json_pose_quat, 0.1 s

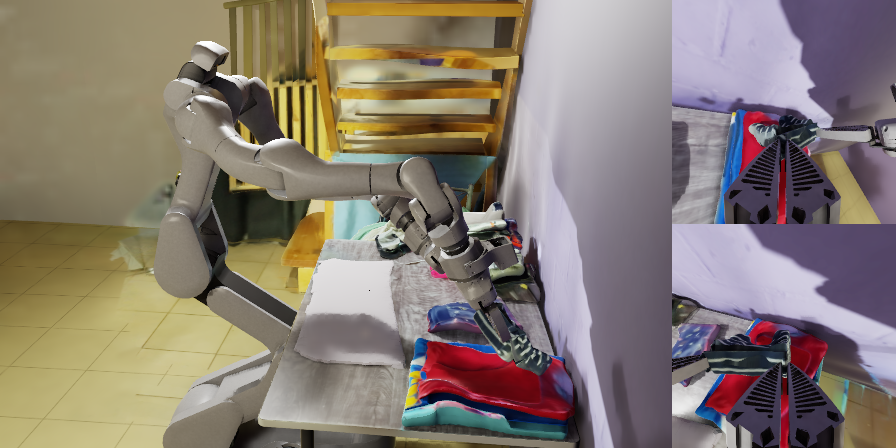R 566 -427 180, 45 19 -87, 31 -95 -5, 9. L 531 -273 181, 64 -57 -51, -27 -79 55, 8. Base. Camera 379 -1748 892, -11 93 -34, 99 12 0
{"right": {"position": [0.566, -0.427, 0.180], "rotation": [0.064, -0.957, -0.144, -0.244], "gripper": 0.009}, "left": {"position": [0.531, -0.273, 0.181], "rotation": [0.324, 0.868, -0.013, 0.375], "gripper": 0.008}, "base": [0.000, 0.000, 0.000]}

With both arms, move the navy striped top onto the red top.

{"right": {"position": [0.561, -0.428, 0.165], "rotation": [0.064, -0.958, -0.144, -0.239], "gripper": 0.000}, "left": {"position": [0.527, -0.275, 0.166], "rotation": [0.327, 0.871, -0.013, 0.368], "gripper": 0.000}}
